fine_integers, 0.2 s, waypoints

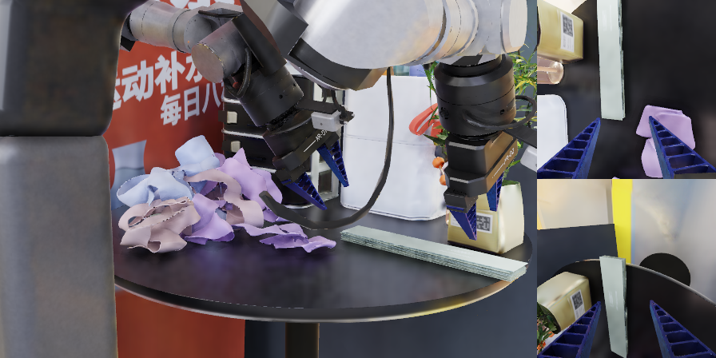R 401 -372 96, 45 2 -89, -89 -1 -45, 61. L 399 -119 93, 41 -40 -82, -90 -1 -44, 62. Camera -421 -762 329, 71 68 -20, 69 -72 0
40139,-37207,9606,-19646,19430,-4509,6127,39862,-11894,9295,-20033,21837,-9342,6151

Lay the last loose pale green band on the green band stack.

done
